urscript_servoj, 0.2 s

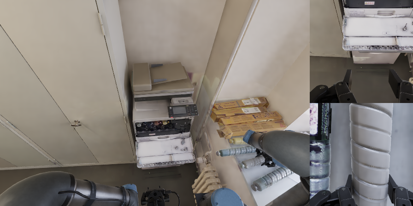R joints -132 -104 -127 -39 90 36, 244 -703 24, 0 0 -100, -98 -19 0, 49. L joints -171 -91 -152 -22 135 -83, 102 11 79, 71 4 -71, 5 -100 0, 57. Camera -106 16 983, 69 -3 -72, -5 -100 0
servoj([-2.3074, -1.8135, -2.2209, -0.6750, 1.5734, 0.6292]) # right
rq_move(111) # right
servoj([-2.9882, -1.5891, -2.6469, -0.3762, 2.3585, -1.4414]) # left
rq_move(88) # left

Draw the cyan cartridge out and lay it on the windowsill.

servoj([-2.3058, -1.8184, -2.2261, -0.6675, 1.5726, 0.6309]) # right
rq_move(212) # right
